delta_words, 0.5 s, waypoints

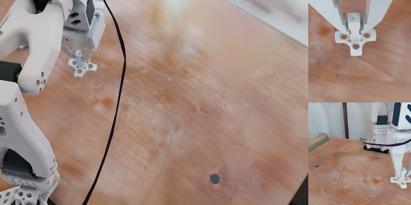R -112 494 326, 1 100 5, -96 -1 28, 9. Camera 553, 0 89 45, 100 0 0

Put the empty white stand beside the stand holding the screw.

R left 37 down 4 away 23 ccw 12 close 9
